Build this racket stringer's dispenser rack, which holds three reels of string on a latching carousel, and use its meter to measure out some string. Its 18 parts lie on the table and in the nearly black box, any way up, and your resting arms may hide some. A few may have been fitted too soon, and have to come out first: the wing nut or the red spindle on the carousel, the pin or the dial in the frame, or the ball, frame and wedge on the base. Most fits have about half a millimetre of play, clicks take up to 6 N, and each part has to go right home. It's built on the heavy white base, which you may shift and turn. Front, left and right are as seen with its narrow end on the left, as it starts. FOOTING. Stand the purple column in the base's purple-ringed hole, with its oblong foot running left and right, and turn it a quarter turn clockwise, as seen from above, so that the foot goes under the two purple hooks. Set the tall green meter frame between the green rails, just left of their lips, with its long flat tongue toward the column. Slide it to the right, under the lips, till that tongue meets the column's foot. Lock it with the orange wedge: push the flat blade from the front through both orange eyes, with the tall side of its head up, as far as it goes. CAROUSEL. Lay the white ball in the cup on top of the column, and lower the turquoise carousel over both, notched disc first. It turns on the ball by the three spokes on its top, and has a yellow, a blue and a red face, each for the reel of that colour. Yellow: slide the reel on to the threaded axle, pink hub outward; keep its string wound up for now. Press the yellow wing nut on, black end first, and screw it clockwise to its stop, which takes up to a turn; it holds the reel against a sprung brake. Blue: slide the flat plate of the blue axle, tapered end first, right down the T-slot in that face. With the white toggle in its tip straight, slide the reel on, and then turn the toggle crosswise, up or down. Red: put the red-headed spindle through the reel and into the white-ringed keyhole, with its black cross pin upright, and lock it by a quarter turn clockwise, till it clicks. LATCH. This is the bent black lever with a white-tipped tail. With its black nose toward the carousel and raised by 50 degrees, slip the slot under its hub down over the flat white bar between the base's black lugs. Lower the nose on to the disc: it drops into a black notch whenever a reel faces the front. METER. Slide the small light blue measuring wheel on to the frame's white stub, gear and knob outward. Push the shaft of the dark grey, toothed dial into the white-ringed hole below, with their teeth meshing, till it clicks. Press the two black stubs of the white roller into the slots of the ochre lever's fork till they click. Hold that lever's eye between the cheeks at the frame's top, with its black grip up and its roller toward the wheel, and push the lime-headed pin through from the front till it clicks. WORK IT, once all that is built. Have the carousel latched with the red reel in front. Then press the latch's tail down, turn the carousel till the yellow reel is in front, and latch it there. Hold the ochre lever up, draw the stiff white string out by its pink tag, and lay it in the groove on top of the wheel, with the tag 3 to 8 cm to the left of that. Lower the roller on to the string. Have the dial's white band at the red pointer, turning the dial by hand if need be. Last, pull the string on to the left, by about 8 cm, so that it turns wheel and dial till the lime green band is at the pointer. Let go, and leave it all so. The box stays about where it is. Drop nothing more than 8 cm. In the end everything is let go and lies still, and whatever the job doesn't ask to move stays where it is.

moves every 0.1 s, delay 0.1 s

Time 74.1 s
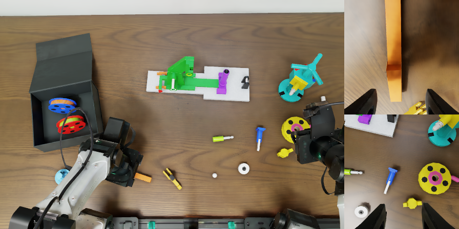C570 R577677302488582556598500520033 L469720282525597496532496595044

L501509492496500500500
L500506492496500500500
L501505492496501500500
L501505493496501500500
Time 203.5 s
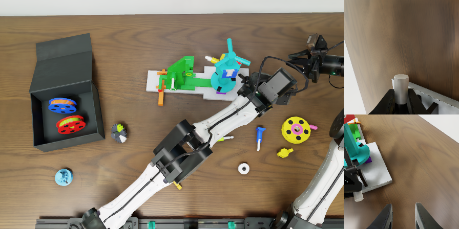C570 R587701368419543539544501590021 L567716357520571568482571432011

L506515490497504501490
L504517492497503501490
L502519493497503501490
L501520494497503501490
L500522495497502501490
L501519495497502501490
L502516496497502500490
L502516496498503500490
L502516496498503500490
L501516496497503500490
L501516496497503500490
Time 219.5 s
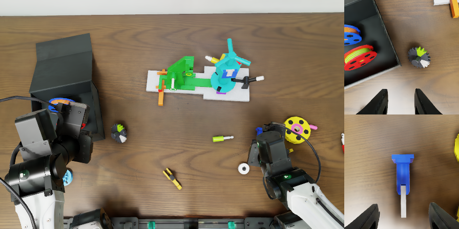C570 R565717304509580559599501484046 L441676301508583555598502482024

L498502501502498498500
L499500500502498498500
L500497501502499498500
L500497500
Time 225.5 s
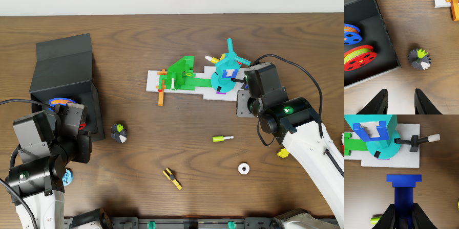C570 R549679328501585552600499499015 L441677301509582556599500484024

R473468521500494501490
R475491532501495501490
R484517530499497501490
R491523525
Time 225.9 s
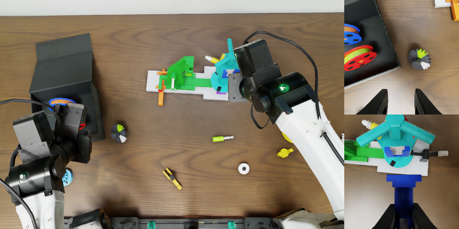C570 R542671334499587550600499504015 L441677301509582556599500484024

R496519519
R499519513
R502521509
R503519508
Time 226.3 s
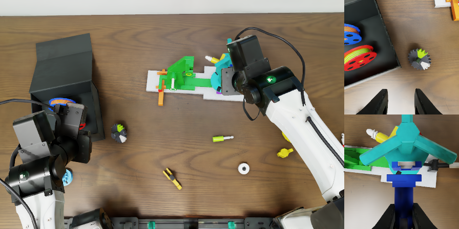C570 R539676340496586552600501506015 L441677301509582556599500484024

R503515509
R502512509
R502512508
R501511508
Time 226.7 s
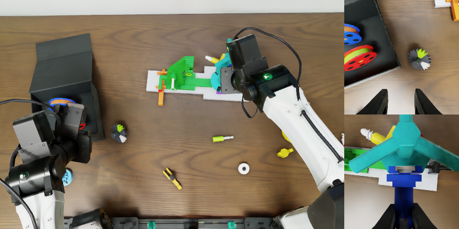C570 R539680343497586551600500506015 L441677301509582556599500484024

R502510509
R502510509
R502508508
R501505505
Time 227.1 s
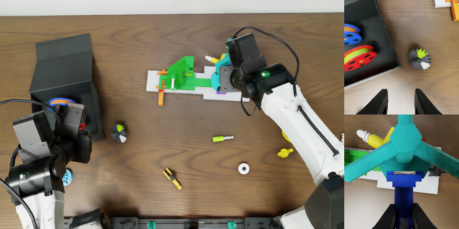C570 R539683345497587550600500506015 L441677301509582556599500484024

R500503504
R500502504
R500502504
R501502504
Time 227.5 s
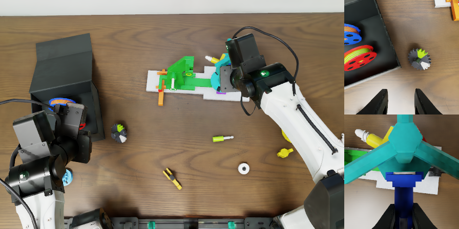C570 R540683345497587550600500506015 L441677301509582556599500484024

R501502503
R501501502
hold
hold
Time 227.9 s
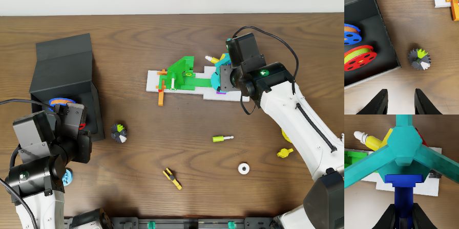C570 R540684346497587550600500506015 L441677301509582556599500484024

hold
R500502500
R501506501500499501490
R501509500499498501490
R502511497497498500490
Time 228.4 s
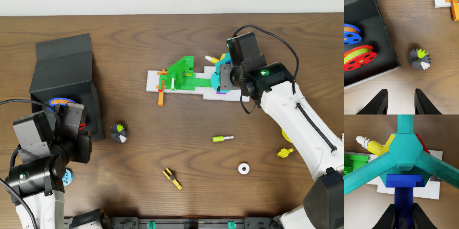C570 R540684347496586552600501507015 L441677301509582556599500484024

R501510496497498500490
R500507496
R500505497
R500504497
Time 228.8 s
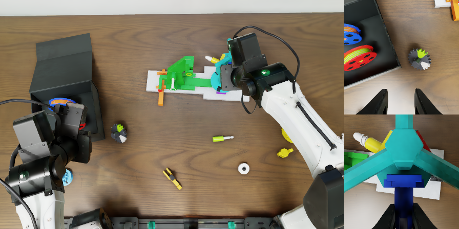C570 R540685347494586550600502508015 L441677301509582556599500484024

R500504497
R501504497
R500503498
R500502499
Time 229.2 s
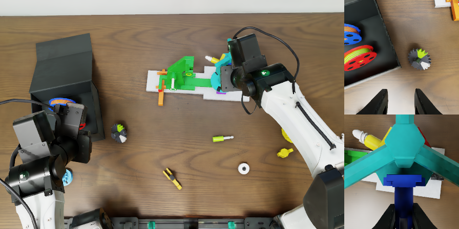C570 R540686346494587550600502508015 L441677301509582556599500484024

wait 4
R500502500
R500504499
R500506500
R500507500
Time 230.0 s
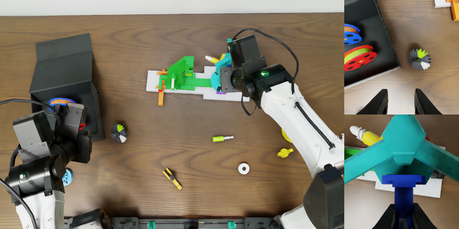C570 R540687346495587549600501508015 L441677301509582556599500484024

R500504501
hold
hold
hold
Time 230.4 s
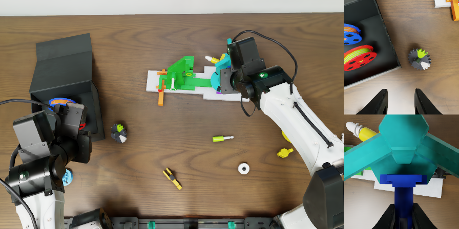C570 R540689346495587549600501508015 L441677301509582556599500484024

hold
R500507499499500500490
R501513497498500499490
R501515496497500499490
R501514497
R501512497
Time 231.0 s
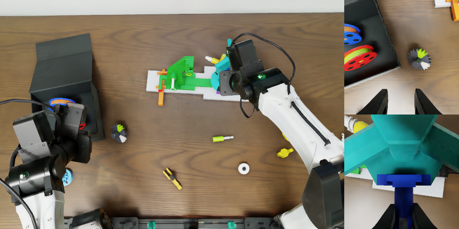C570 R540692346495588548600501508015 L441677301509582556599500484024

R500512497
R501512497
R501512497
R500512497
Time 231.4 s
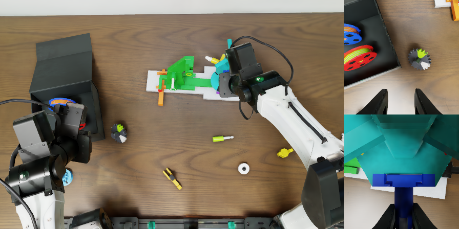C570 R540695346495587548600501509015 L441677301509582556599500484024

R501508497
R501507497499500499490
R501507496
R501507496
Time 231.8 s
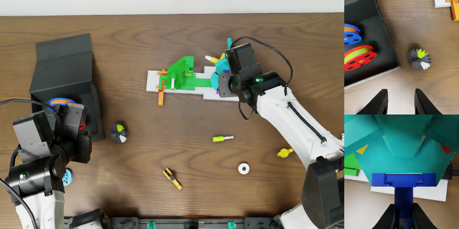C570 R540695346494587549600502508015 L441677301509582556599500484024

R501507496
R501507496
R501507496
R500507496
R501507496
R501507496
R498496500501500500490
R496486504504500501490
R497486504504500501514
R497487504504500501514
R497487504504500501511
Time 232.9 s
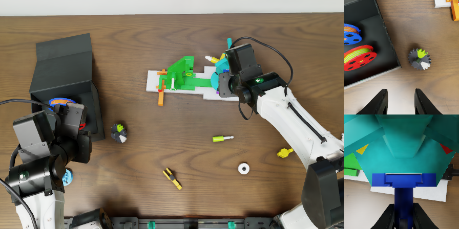C570 R540695346494587550600501509022 L441677301509582556599500484024

R497487503503500501500
R497487503503500500500
R497487503503500501500
R499490502
R500493502501500500500
R500496501
R501499501500501500500
R501501500
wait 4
R496487498501499501500 L497495502500501503523
R492472496503498501500 L494490505501502505523
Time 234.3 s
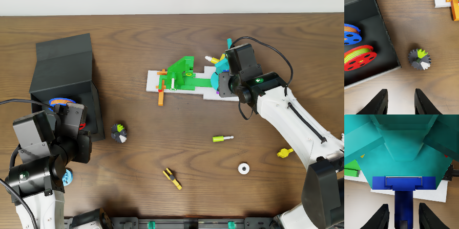C570 R540695346494587550600502509028 L441677301509582556599500484030

R488458495506498502500 L492485507501502507511
R487457500508498503500 L493484507501502506500
R502465492505500502500 L496487507500505506500
R518478481500502500500 L499491507498508506500
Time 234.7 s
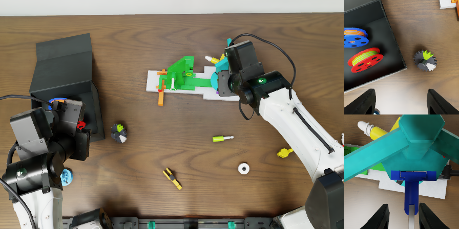C570 R538687344492585552599502511028 L439675303506582556599505484046

R524483475498502499500 L501492508498509507500
R530488473 L499492509498510508500
R533495470497499500500 L497491510497510509500
R531499470497497500500 L496492510497511509500
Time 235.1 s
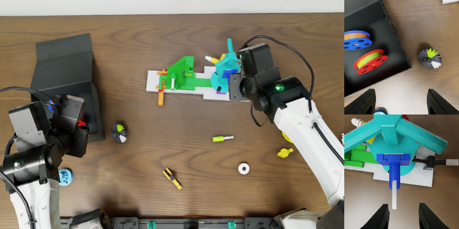C570 R544681339494585552600502508028 L438675304504584554597508479046

R529500469497495500500 L496492512497512510500
R527501467498494501500 L495493513496514511500
R526502467498494501500 L495493514496514511500
R525502466499494501500 L494494515495515512500
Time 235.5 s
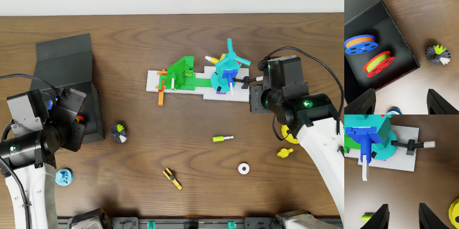C570 R556679330494586551600502508028 L435674307502587549594515470046

R524502465499493501500 L495494515495516512500
R523503466499493500500 L494494515495516512500
R521502465500492500500 L494496515494516512500
R520501464501491501500 L494496515494516512500
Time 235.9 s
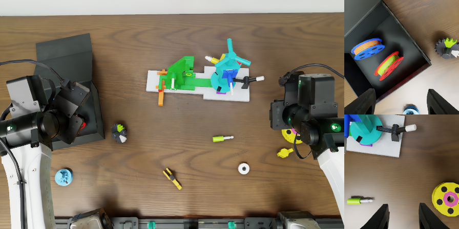C570 R567678319494585552600501509028 L432674311498591542587522455046

R519500464501491501500 L495497516494516511500
R516499464503490501500 L493500517493518511500
R513500464505489500500 L492504518491520512500
R505502475503490501500 L491508519489522512500
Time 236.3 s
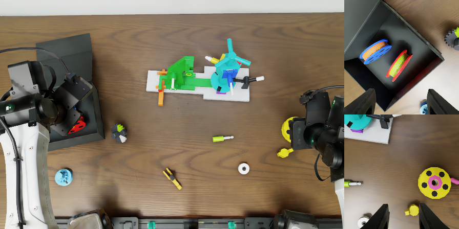C570 R577676307493583555599500511028 L429675316495594535577526442046

R496503488502491501500 L491510519488523512500
R492506496499492502500 L491510519489524511500
R494508497498495502500 L492511518489524510500
R495507497498497502500 L492510519489524510500
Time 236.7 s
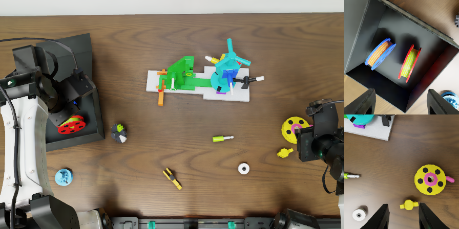C570 R579675303491581558599499517028 L425680320492596525564524427046

R496507497498498502500 L492509521488525511500
R497506497498499502500 L493509522488525511500
R498504498 L493509521488525510500
R499502499 L493511520488525510500
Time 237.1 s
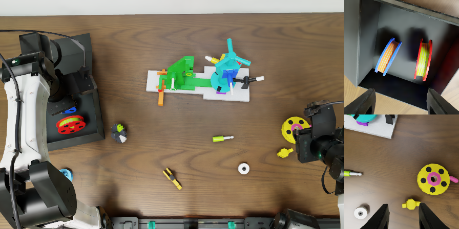C570 R578676303489582557598500519028 L422684326487598515544519412046

L493513520488525509500
L493517519488525508500
L494518517488524507500
L496515514490520506500
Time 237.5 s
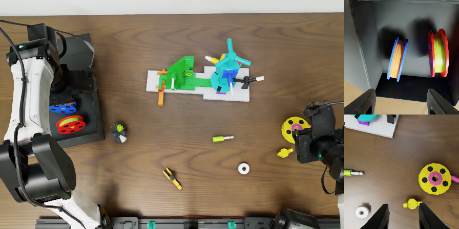C570 R577677302488582556598501520028 L418690332482598505520509403046

L498513510493514504500
L499512507496509503500
L500511506498506502500
L500512504498505501500
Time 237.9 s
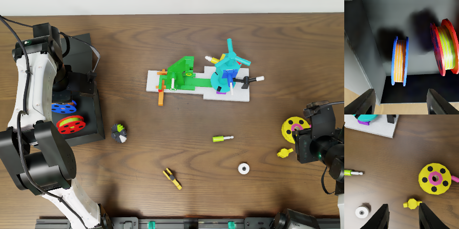C570 R577677302488582556598501520028 L416694334478598502509503400046

L501515501497504500500
L501517499496503500500
L501518499496503500500
L500518499496503500500
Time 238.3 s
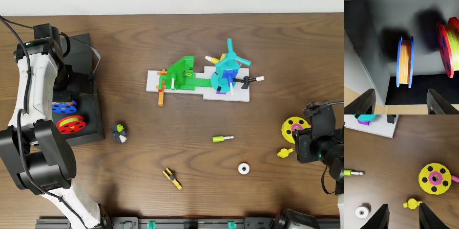C570 R577677302488582556598501520028 L416695335478597503507505400046

L501515499496503500500
L502512499496502500500
L502510499496502500500
L502509499497502500500
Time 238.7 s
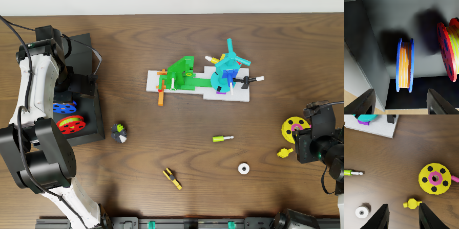C570 R577677302488582556598501520028 L415698336477597502505504400046

L503509499497502499500
L503508499497502499500
L503507499497501499500
L502505499
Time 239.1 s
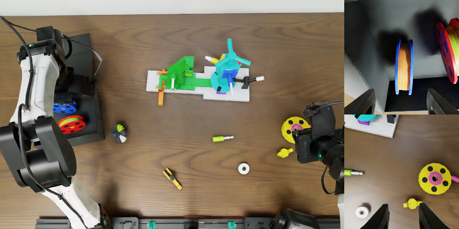C570 R577677302488582556598501520028 L415699335478597501505502400046

hold
hold
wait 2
L497503500500501500506
L495506500500501500506
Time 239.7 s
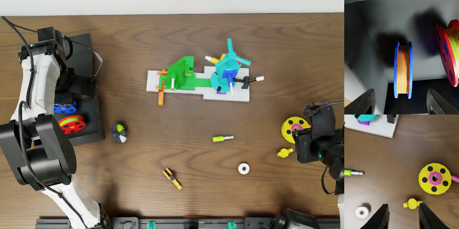C570 R577677302488582556598501520028 L415700335478598500504501400048

L495508498
L495508498
L494508498
L492508498500501500500
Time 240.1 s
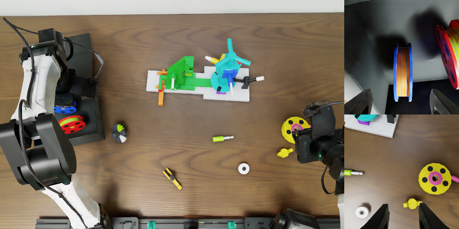C570 R577677302488582556598501520028 L415701335478598500502501400052

L491509498
L491509497
L493506498
L495504498
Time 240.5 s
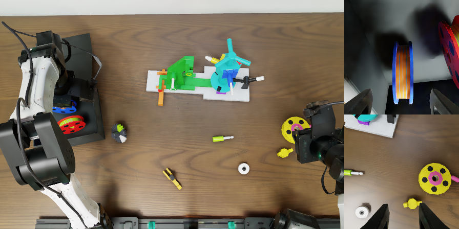C570 R577677302488582556598501520028 L413703335478597501501501400052

L496503498
L497503499
L497502499
L497502499
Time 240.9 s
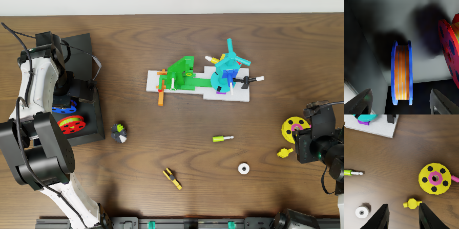C570 R577677302488582556598501520028 L413704335478597500501501400052

L498501499
hold
hold
L499504500
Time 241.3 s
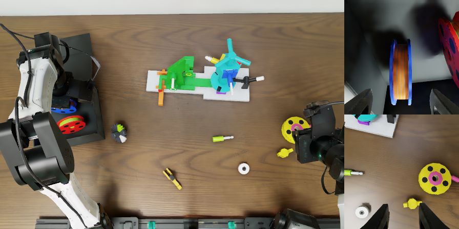C570 R577677302488582556598501520028 L412704335478597500502501400052

L499507500
L498509500
L499509499
L498509500
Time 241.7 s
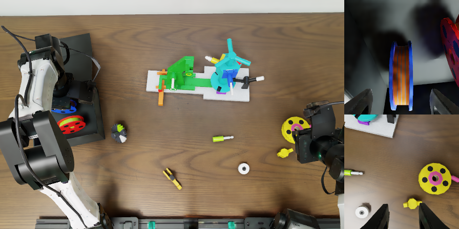C570 R577677302488582556598501520028 L412706335478597500502501400052

L499508500
L499507500
L500504499
hold
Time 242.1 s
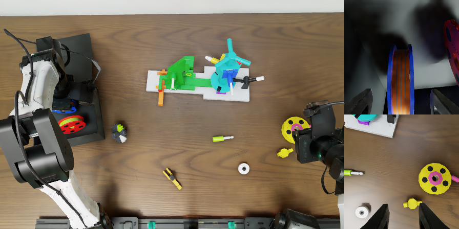C570 R577677302488582556598501520028 L411709335478597500502500400052

hold
hold
L500499501501500500460
L500499501501500500460
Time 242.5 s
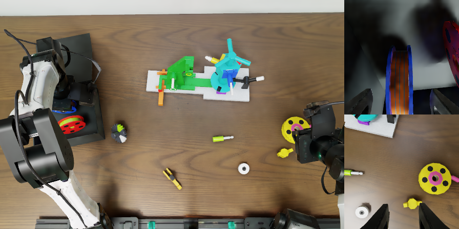C570 R577677302488582556598501520028 L411709335478597500502500400042

L500499500501500500469
L500499500500500500480
L500499500500500500480
L500499500501500500480
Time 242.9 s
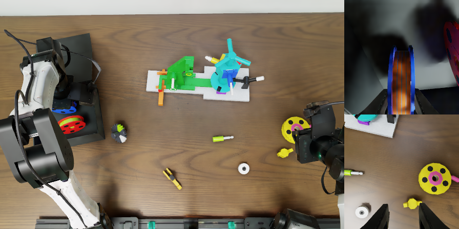C570 R577677302488582556598501520028 L411709335478597500502501400021

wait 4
R496500502501501500540 L500484505503501501490
R492500504501502501540 L500470510505501503490
R489500505502503502540 L500457515507502505490
R486500505503505504525 L501443516508502505490
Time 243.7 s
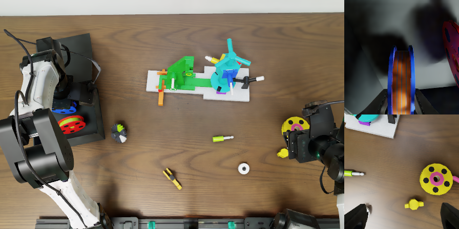C570 R576677303488582556598501519073 L411708335478597500501500400021

R484500504503507506513 L503436513508502504490
R485499503503508507500 L503437510508501504490
R483499503503509510500 L515442511510500499490
R479499503504510512500 L528448510511499493490
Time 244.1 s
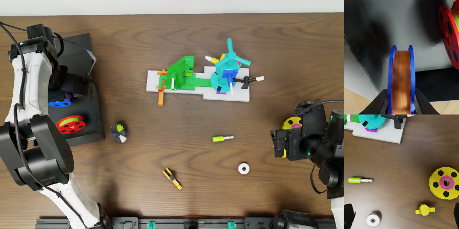C570 R572677304487580558599505516091 L411697336477597501502501400021

R478499502504511513500 L536453510512499490490
R475498501503512515500 L544465505511497485490
R473498501503513518500 L549476499509495482490
R478498500502512516500 L544482497507495483490
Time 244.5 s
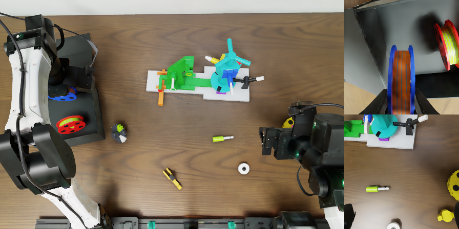C570 R563677305481575563598517509091 L419688337486599506503507400021

R477499499502513518500 L548485495506494481490
R473498499502513520500 L552484495507493479490
R479498498501511516500 L543483496506494483490
R480498497500512518500 L546481496506494481490
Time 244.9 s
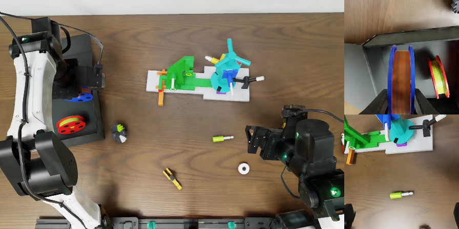C570 R554677304474570566594534501091 L431687335503600509510509401021

R476496498501512520500 L549480495506494479490
R481497497500509516500 L542482496505495482490
R481498495498510518500 L544482495505495480490
R477497495498510521500 L547483494504493478490
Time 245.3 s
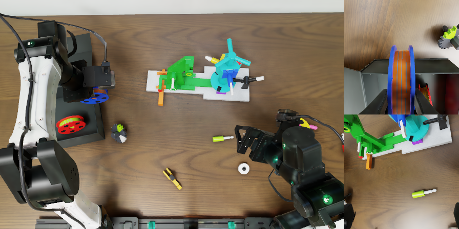C570 R547677303468565568587549494091 L441685334518598512517509402021

R472497492497509524500 L553483489502493474490
R473497491496510526500 L556480487502493472490
R474497490494510526500 L555479485500493471490
R475497489493509527500 L555478483499493471490
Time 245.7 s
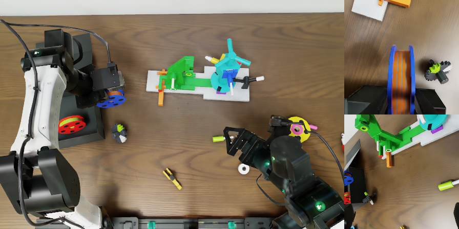C570 R537676300457559569573567488091 L453685330538591514525505403021

R475496489492509527500 L555477481498494470490
R476496488491508526500 L555475478497495470490
R476496487490507526500 L554473476496496470490
R477495487490506526500 L552472474496497470490
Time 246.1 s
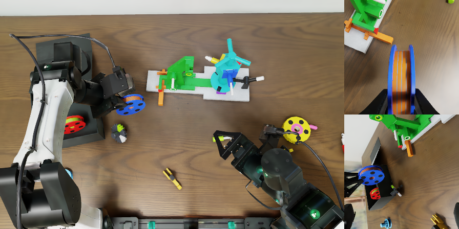C570 R528675296446550567552583480091 L466684325558580515532495405021

R476496488490506525500 L549473471494498470490
R474498489489505524500 L547473468493499470490
R474505501490505518500 L546474467491500470490
R475513514492505511500 L546474465490501470490
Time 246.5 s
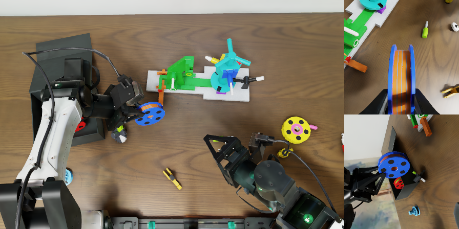C570 R519673292435540565529592472091 L479681316576564514532482407021

R484516512494503504500 L544478468490502474490
R494512504496502501500 L540480472491503478490
R499504499 L535483476491502482490
R498497500 L528485479491502485490
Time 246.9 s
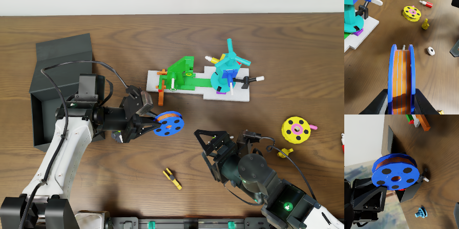C570 R515678296436543564524590464091 L490680309588547510526472407021

R499497500 L524486482491502488490
R499498499 L521486486493502491490
L519487488494502493490
L517487489495502494490
